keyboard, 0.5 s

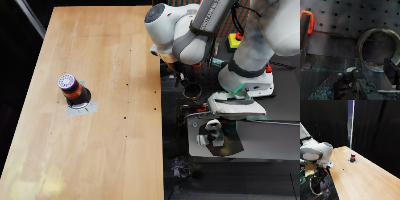R 143 693 433, 41 91 -7, 9 -12 -99, 40. Camera 747, -1 90 44, 100 1 0

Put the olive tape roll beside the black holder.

> d17 f34 w4 i1 x4
